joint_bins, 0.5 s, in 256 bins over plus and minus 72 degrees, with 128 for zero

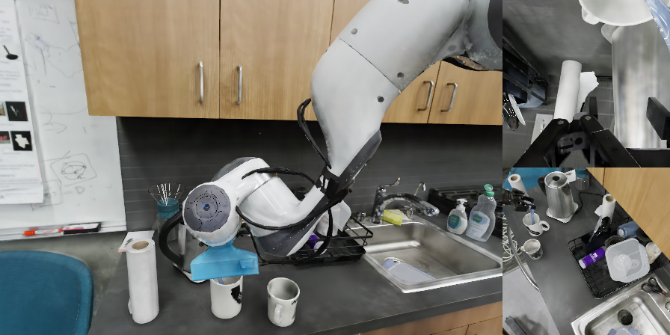R joints 47 18 -15 -123 -77 135 122, 591 219 200, 66 -45 -60, 50 86 -9, 53. Camera 65 506 549, 79 -55 -25, -56 -82 4

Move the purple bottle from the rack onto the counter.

118 114 123 117 130 145 112 154
